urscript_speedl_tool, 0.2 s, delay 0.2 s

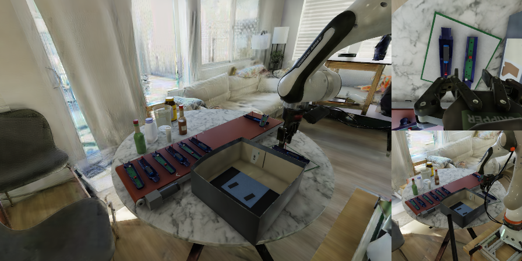R 374 417 655, -3 100 0, -78 -2 -63, 56. Camera 510, -1 46 89, 100 3 0

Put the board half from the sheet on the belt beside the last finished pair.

speedl(in_tool([-0.001, 0.004, 0.045, 0.00, -0.01, -0.01]), a=5)
rq_move(94)
